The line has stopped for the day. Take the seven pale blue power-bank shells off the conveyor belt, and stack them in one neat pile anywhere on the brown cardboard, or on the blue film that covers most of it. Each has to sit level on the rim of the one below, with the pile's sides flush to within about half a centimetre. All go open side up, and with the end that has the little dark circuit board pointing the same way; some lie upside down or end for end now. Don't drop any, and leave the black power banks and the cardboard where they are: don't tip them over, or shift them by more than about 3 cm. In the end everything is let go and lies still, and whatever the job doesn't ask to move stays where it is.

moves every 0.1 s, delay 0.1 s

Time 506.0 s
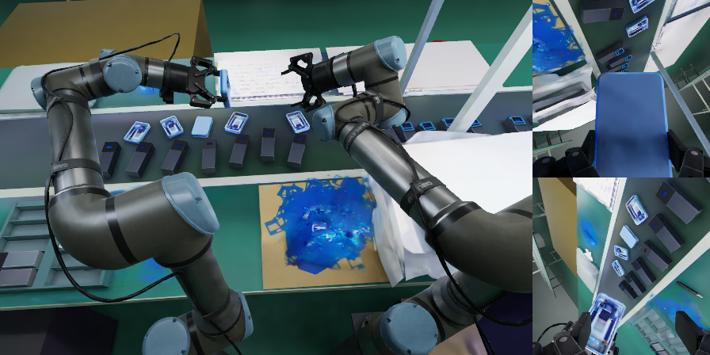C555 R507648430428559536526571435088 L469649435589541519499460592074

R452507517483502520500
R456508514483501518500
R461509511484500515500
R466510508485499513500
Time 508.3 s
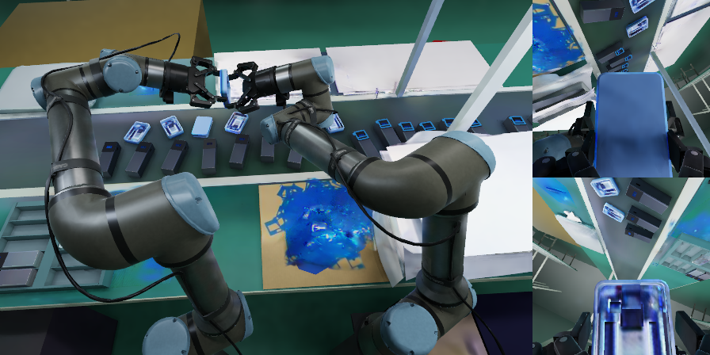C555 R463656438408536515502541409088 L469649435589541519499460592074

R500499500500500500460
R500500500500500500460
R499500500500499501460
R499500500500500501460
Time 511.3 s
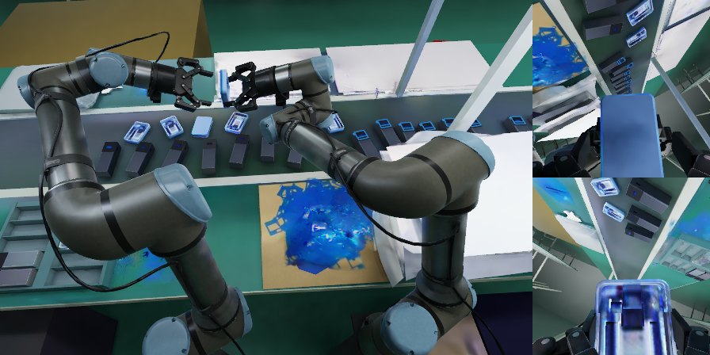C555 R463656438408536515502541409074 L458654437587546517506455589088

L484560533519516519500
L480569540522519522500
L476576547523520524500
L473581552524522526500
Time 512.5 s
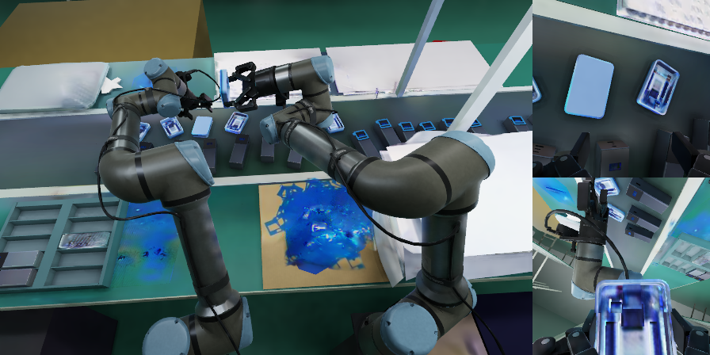C555 R463656438408536515502541409074 L428731491527592529595470507088

L484538539512511520500
L488529531510509517500
L492521522507506513500
L496513513505504508500
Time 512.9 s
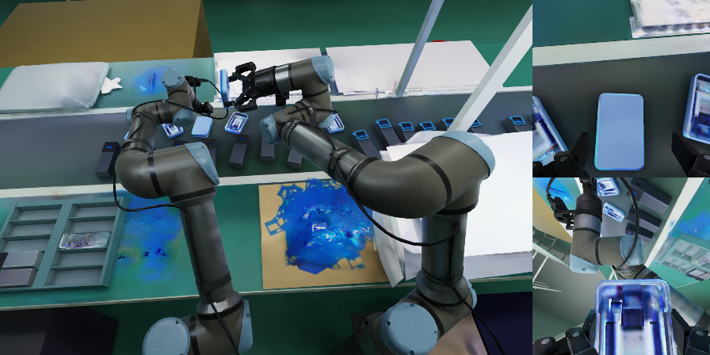C555 R463656438408536515502541409074 L421744504508592540600495491088

L499506506502502503500
L501502501
L502501499
hold
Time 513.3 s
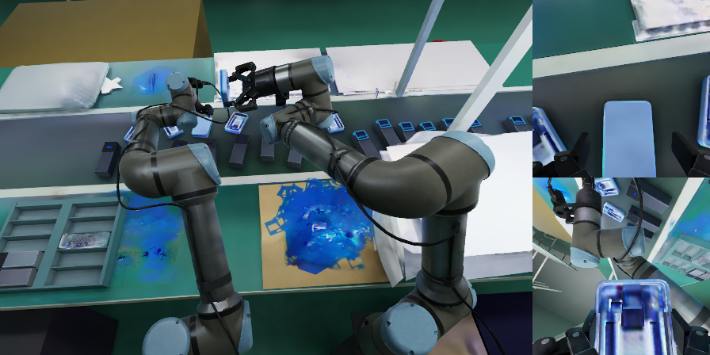C555 R463656438408536515502541409074 L420746506504591542599501489088

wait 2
R501504501499500499490
R502518503494503496490
R504539506487507492490
R507561506480512487490
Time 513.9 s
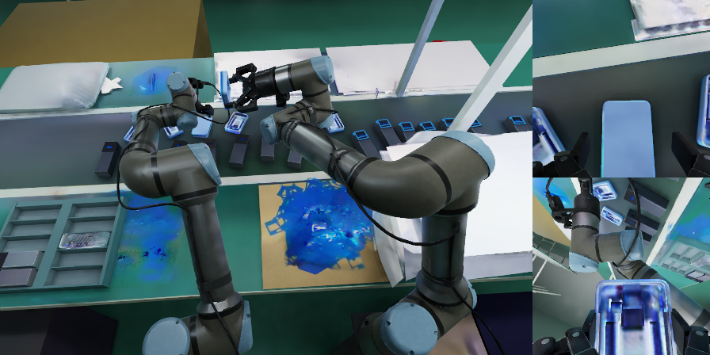C555 R464660439410540515501537407074 L421746506504591542599501488088

R513579503475515482490
R522595496472517477490
R533604487470519473490
R544610475470520470490
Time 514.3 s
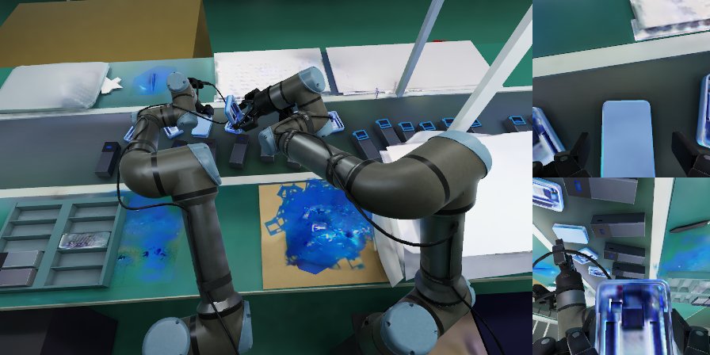C555 R470690439426566515488509401074 L421746506504591542599501488088

R556610464471520466490
R567603453473519463490
R576591445475517461490
R582577440478516461490
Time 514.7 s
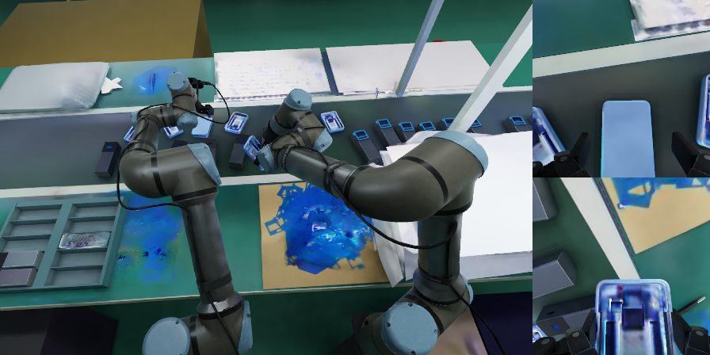C555 R492730427466594500462486409074 L421746506504591542599501488088

R583560440482512462490
R580544443486509465490
R571528450489506469490
R560517459491504474490
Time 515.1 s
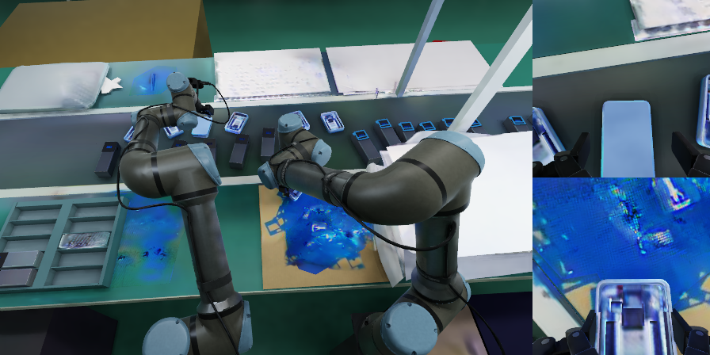C555 R523752406512598482443491418074 L421746506504591542599501488088

R545508470494502480490
R528504482496501488490
R511501492499501495490
R501499498
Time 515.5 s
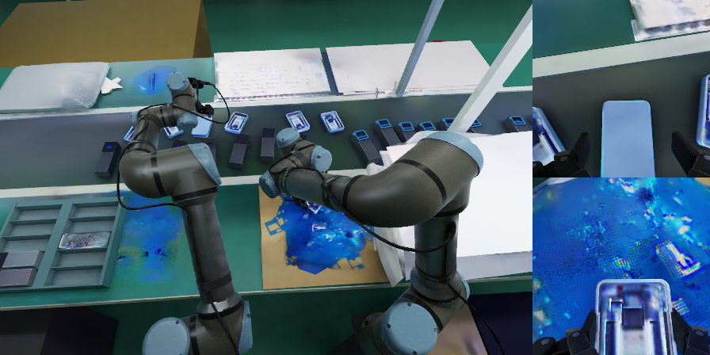C555 R539756397533591474439500420074 L421746506504591542599501488088

hold
hold
R499498501
R499498501
hold
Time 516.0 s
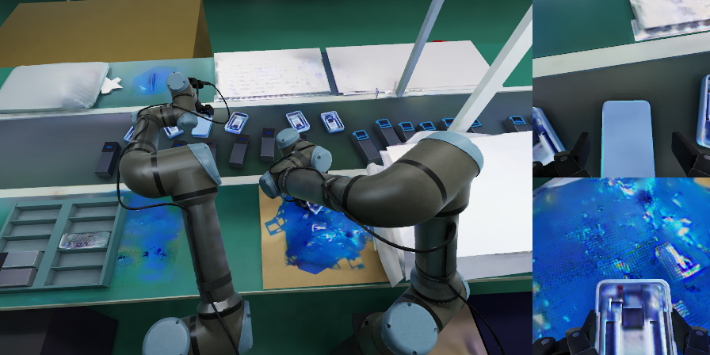C555 R539756396533591474439500421074 L421746506504591542599501488088

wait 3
R500501500
R500503500
R500504500
R500505499
R501505499
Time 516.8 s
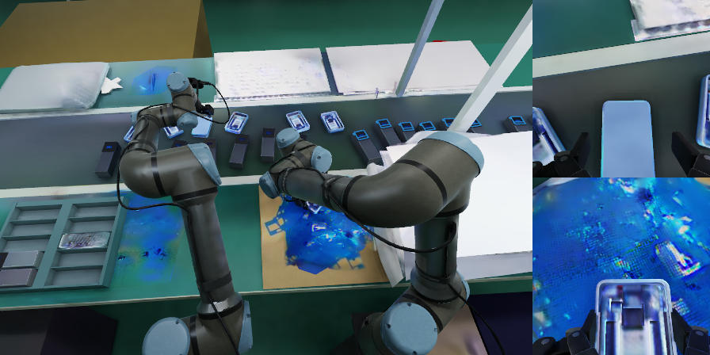C555 R538756397533591475439500421074 L421746506504591542599501488088

R501505499
R501505499
R501505499
R501505499
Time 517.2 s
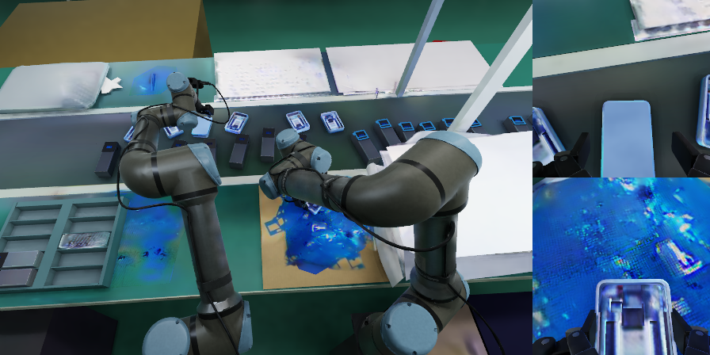C555 R538757397533591475439500421074 L421746506504591542599501488088

R501505499
R502505499
R502505499
R501505499
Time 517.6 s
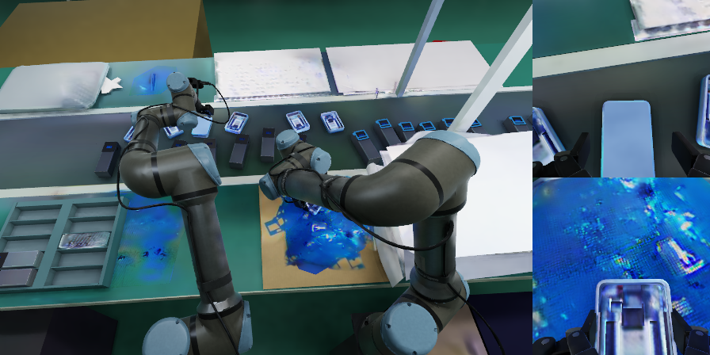C555 R538758397533591475439500421074 L421746506504591542599501488088

R501505499
R501505499
R502504499
R502503499
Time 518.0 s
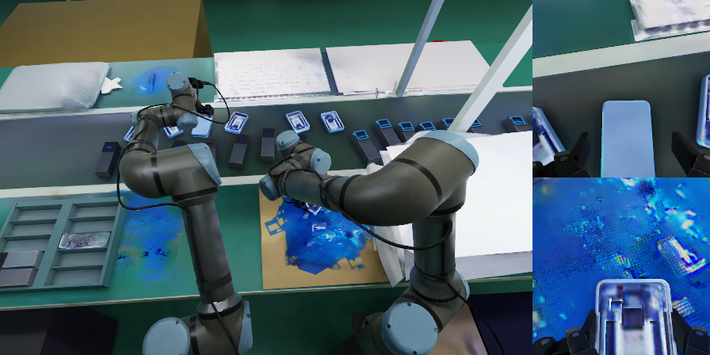C555 R538759397533591475439500421074 L421746506504591542599501488088

R502503498
R502502498
R502502498
R502502498
R502502498
R502502498
R502502498
R502502498
R502502498
R502502498
R502502498
R502502498499500499514
R502502498499500499514
R502501498499500499514
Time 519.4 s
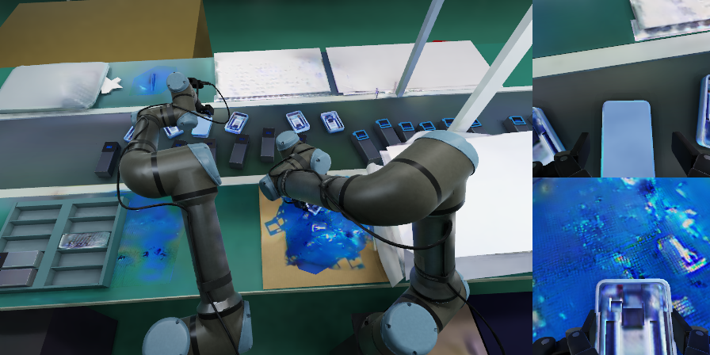C555 R538759397533591475439500421076 L421746506504591542599501488088

R501501499500500500510
R500494499
R500488500
R500482500
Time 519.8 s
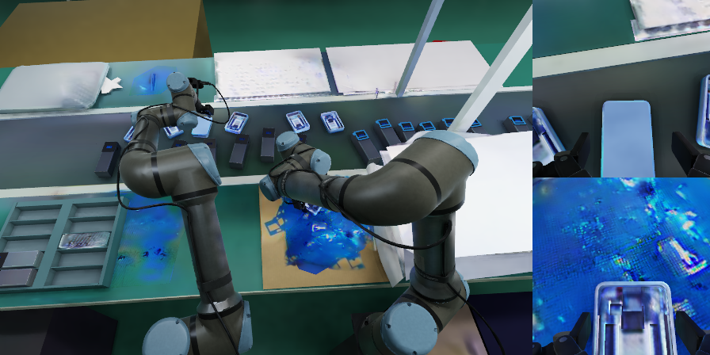C555 R539759396534591475439500421088 L421746506504591542599501488088

R499482501
R499485501
R499491501
R500496501
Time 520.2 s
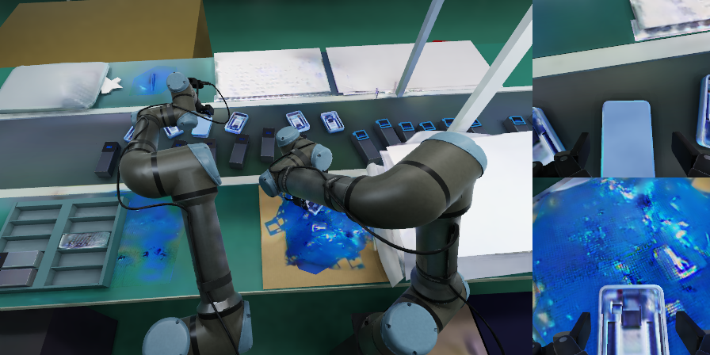C555 R539753396534591475439500421088 L421746506504591542599501488088

R500498501
hold
hold
hold
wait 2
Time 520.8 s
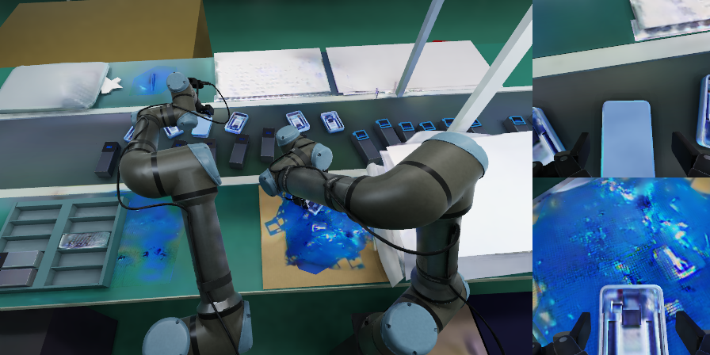C555 R539753397533591475439500421088 L421746506504591542599501488088

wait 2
L500517504
L500548509
L500563511
L500544506
L500515502
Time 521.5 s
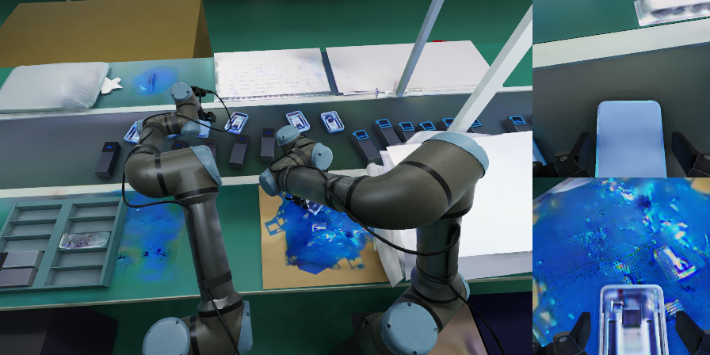C555 R539753397533591475439500421088 L421760509504591542599501488088

hold
hold
hold
L500501500500500500460
L500501499500500500460
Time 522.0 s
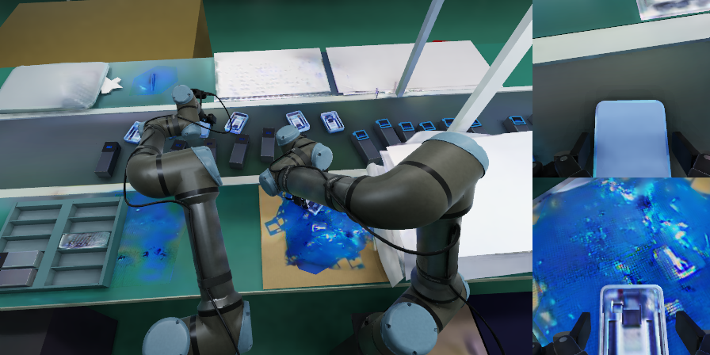C555 R539753397533591475439500421088 L421762509504591542599501488088

L500501499500500500460
L500501499500500500460
L500501499499500500460
L500501499499500500460
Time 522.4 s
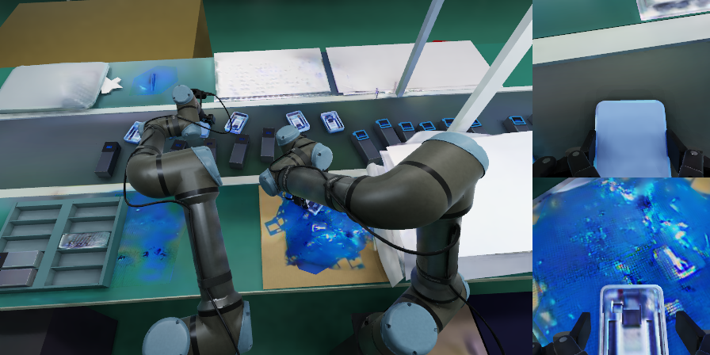C555 R539753397533591475439500421088 L421762509504590542599501488074

hold
hold
L499483497
L498451491
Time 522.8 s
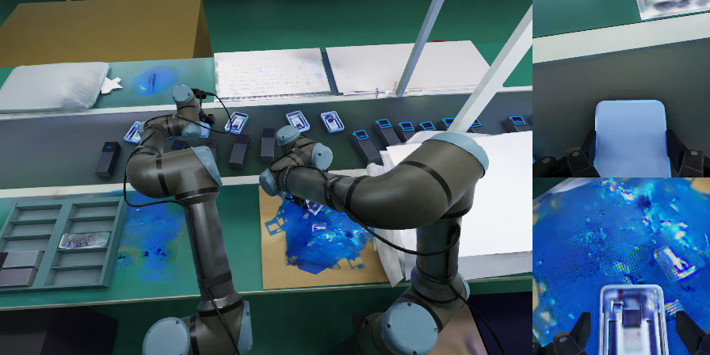C555 R539753397533591475439500421088 L421762509504591542599501488074

L498436488
L498453493
L498483498
L498497500
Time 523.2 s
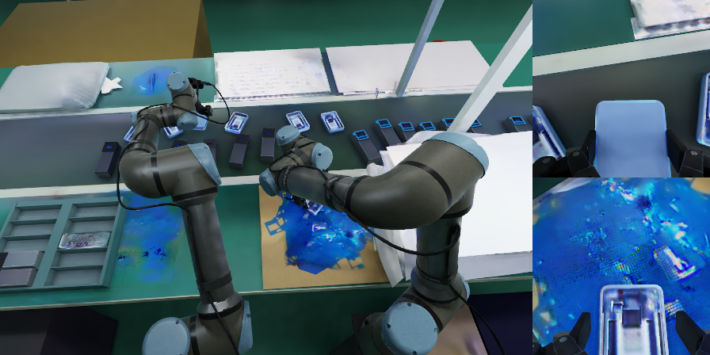C555 R539753397533591475439500421088 L421746505504591541599501488074

L498497500
L499497500
L499497501
L499498501
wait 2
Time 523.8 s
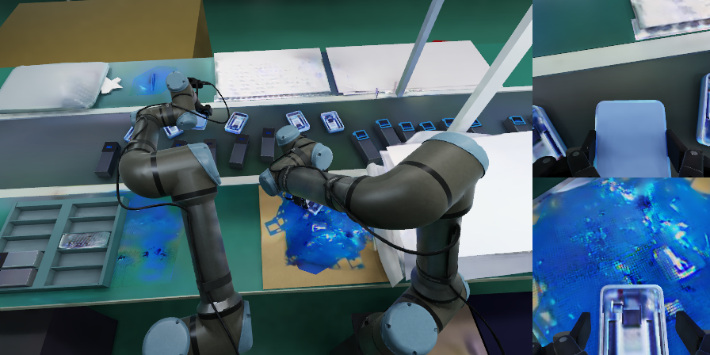C555 R539753397533591475439500421088 L420746506504591542599501488074

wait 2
L502499498500500499490
L505496494498499496490
L510491487496497492490
L515484479492495487490
L521477472490493484490
L526471464487492480490
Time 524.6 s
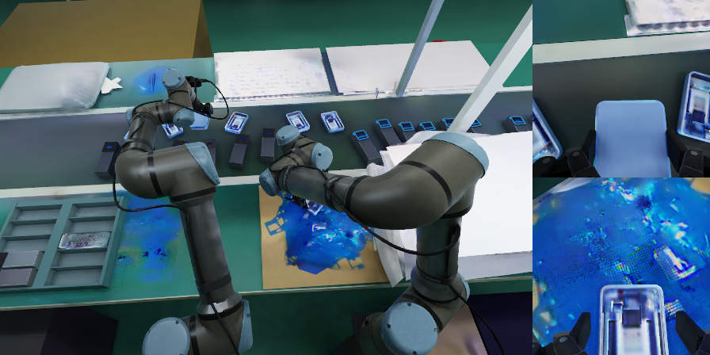C555 R539753397533591475439500421088 L425742501513592536599489493074

L531464458485490478490
L534456453483488475490
L537449449481486474490
L538441446479484473490
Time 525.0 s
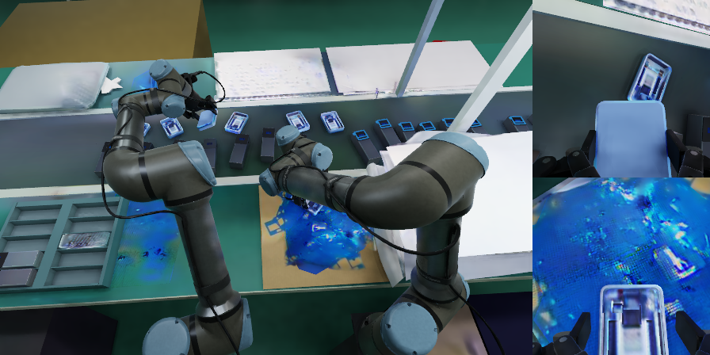C555 R539753397533591475439500421088 L437728486537590523591460510074

L539435444477483472490
L538429445476482472490
L537426447475481473490
L535423451474481474490
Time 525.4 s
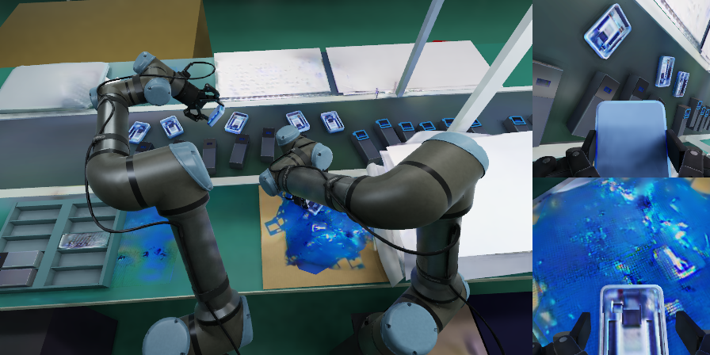C555 R539753397533591475439500421088 L451704467564576511567438542074

L532424455475481475490
L527427461476482477490
L523432466477483479490
L519438471479485481490
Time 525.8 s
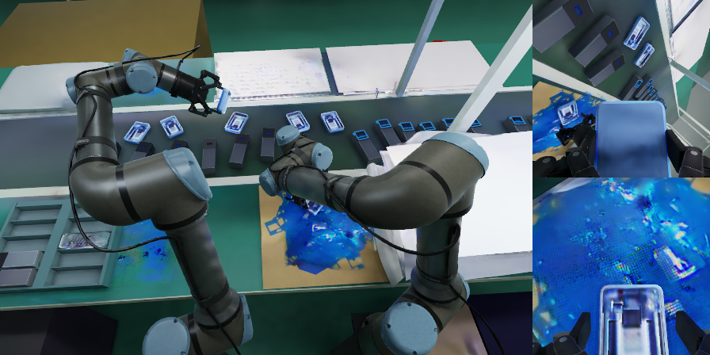C555 R539753397533591475439500421088 L463677451583555508533440572074

L516447476482486484490
L512457482485489487490
L508469488488492490490
L504481493493495494490
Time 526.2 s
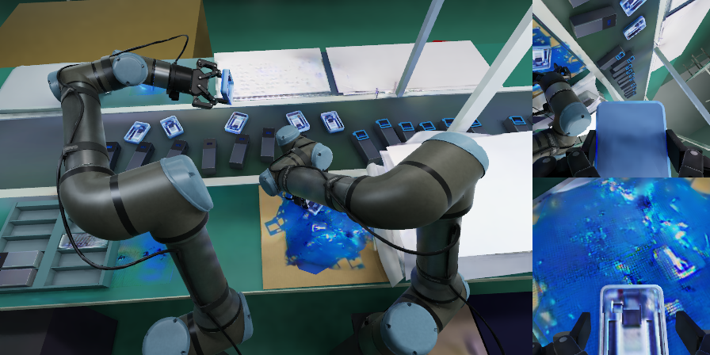C555 R539753397533591475439500421088 L469658443591539512509453588074

L502492497497498498490
L501498498
L500501500
hold
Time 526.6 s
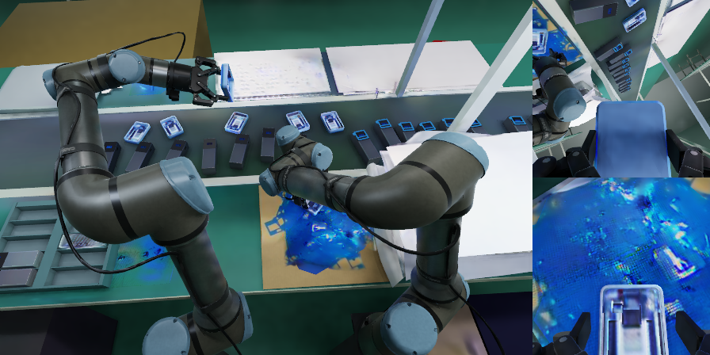C555 R539752397533591475439500421088 L470654442592537513504456590074

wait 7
R495499503500500502500
R483496511502499508500
R465489525505498517500
R448478539509496526500
R434462552513494533500
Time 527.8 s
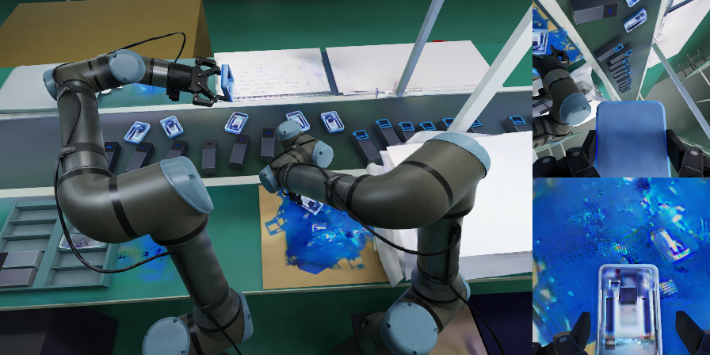C555 R531750402521595478441495420088 L470654442592537513505456590074

R425444560517491538500
R422424564521487541500
R424403564526483542500
R432384558530481540500
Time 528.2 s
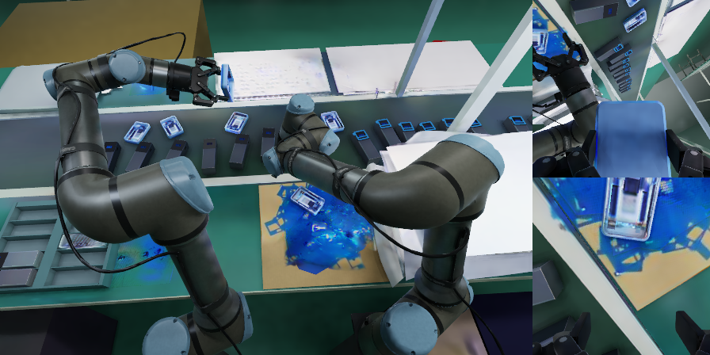C555 R503729422475597498456487411088 L470654442592537513505456590074

R443371548533479538500
R456366534535478534500
R469370520536479530500
R481382507534481525500
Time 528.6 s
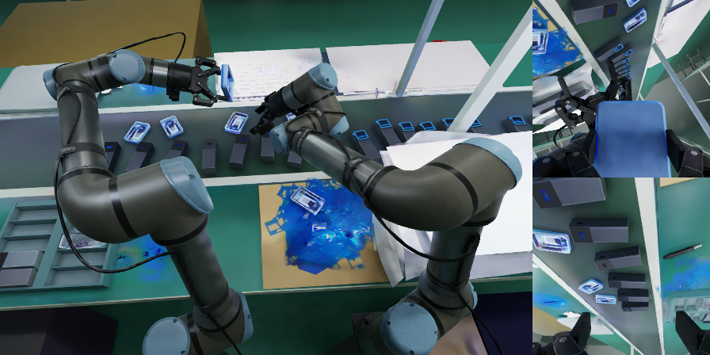C555 R482683438430569519483510402088 L470654442592537513505456590074

R490400498530484519500
R496424494523488513500
R499453494515493508500
R500480497506497504500
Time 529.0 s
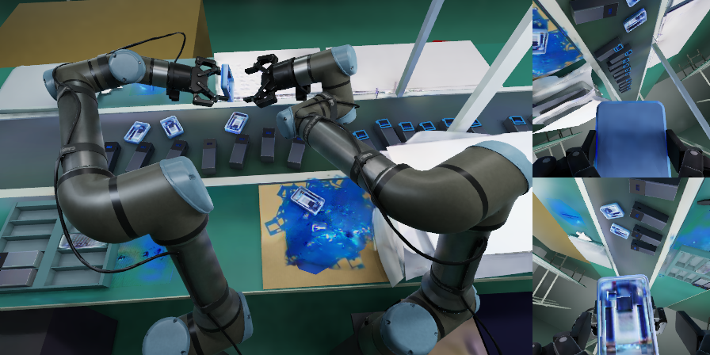C555 R479649438412542523495541409088 L470654442592537513505456590074

R500495499
hold
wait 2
R486501502501500499500
R461503506502501498500
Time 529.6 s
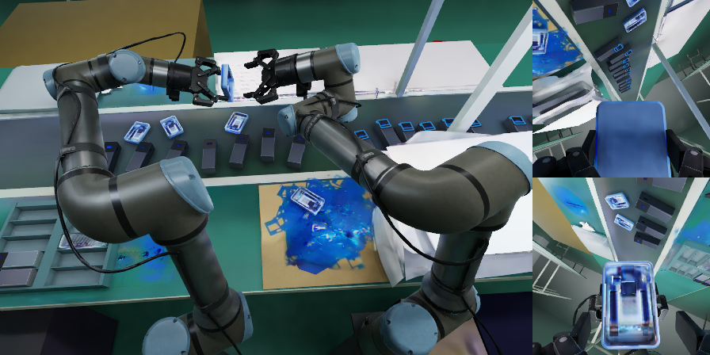C555 R478645437411540523496544410088 L470654442592537513505456590074

R450504506
R466504504
R489502501
hold
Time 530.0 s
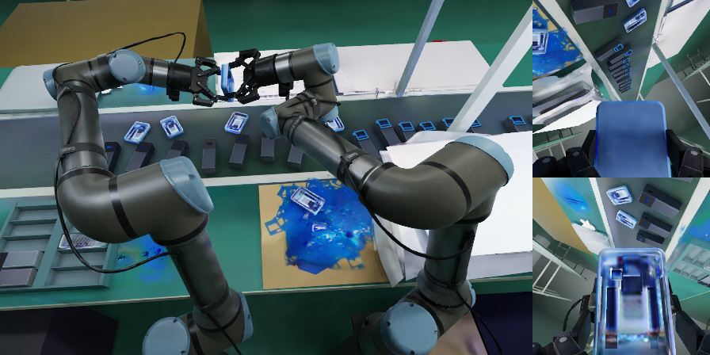C555 R466646439412540525496545411088 L470654442592537513505456590074

hold
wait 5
R500500500500500500460
R500500500500500500460
R499500500500500500460
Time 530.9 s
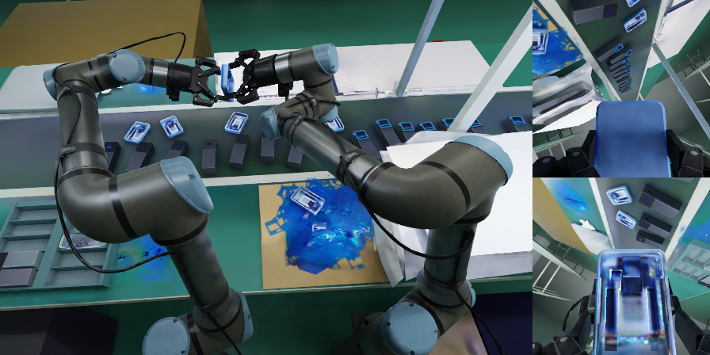C555 R466646439412541525496545411081 L470654442592537513505456590074

R499500500500500500460
R499500500500500500460
R499500500500500500460
hold
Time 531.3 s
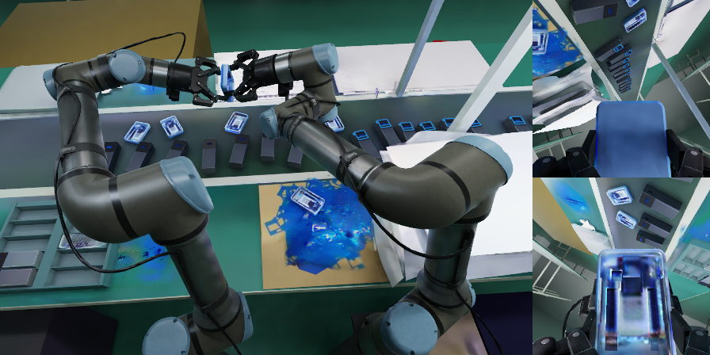C555 R466646439412541525496545411074 L469654442592537513505456590074

hold
L500500499500500500514
L500500499500500500514
L500500499500500500514
L499500499500500500511
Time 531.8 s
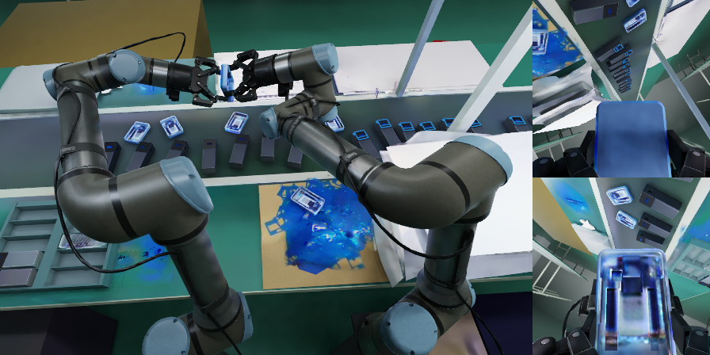C555 R465646439412541525496545411074 L469655442592537513505456590082

hold
hold
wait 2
L491500502
L475500504
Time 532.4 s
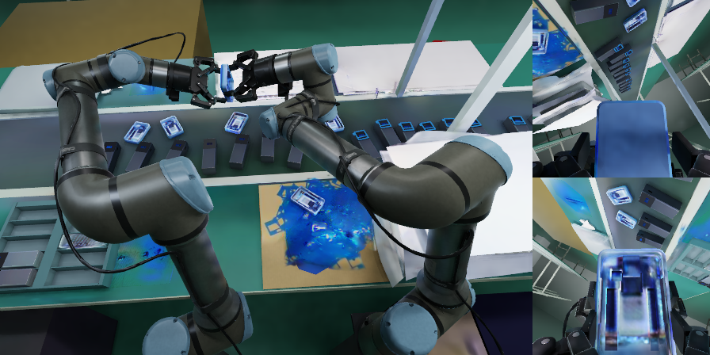C555 R465646439412541525496545411074 L469655442592537513505456590088

L468500504
L478501503
L493501501
hold
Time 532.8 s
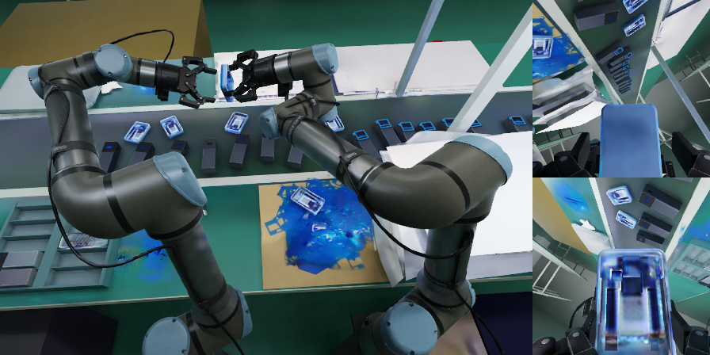C555 R465646439412541525496545411074 L461654442592537513505456590088

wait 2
L499504502500501501500
L497512504502502503500
L492525507505505507500
L488539511507508511500
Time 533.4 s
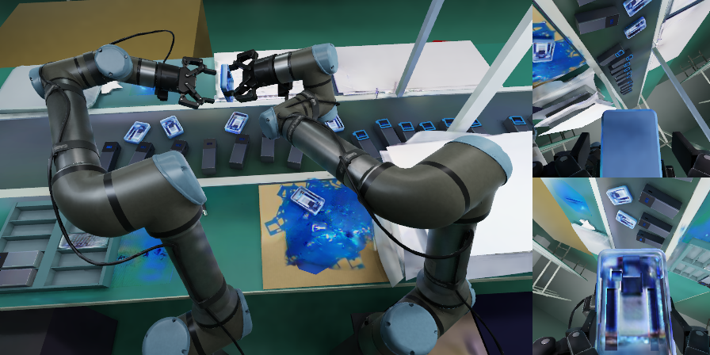C555 R465646439412541525496545411074 L460657443591539512507455589088

L482552515508510516500
L476562521510512519500
L469571527512513522500
L463578533513513525500
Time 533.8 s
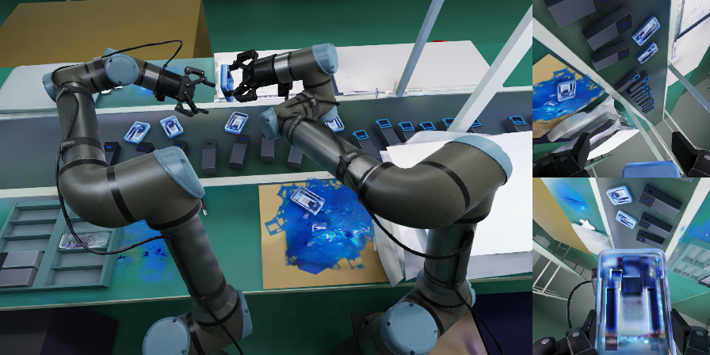C555 R465646439412541525496545411074 L452676449583556506528450582088

L456581539514513528500
L450582544515512530500
L445581550515511531500
L442577553515509531500
